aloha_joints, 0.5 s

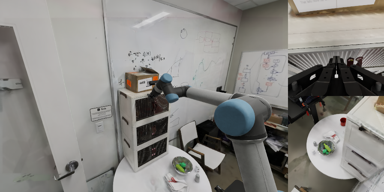R joints -183 -64 68 -138 -89 -1, 825 93 781, 71 -3 -71, -3 -100 0, 1. Camera 33 616 1107, 83 -47 -31, -50 -87 -1
[-3.194, -1.125, 1.187, -2.415, -1.560, -0.014, 0.02]

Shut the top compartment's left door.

[-3.211, -1.369, 1.344, -2.327, -1.549, -0.025, 0.80]
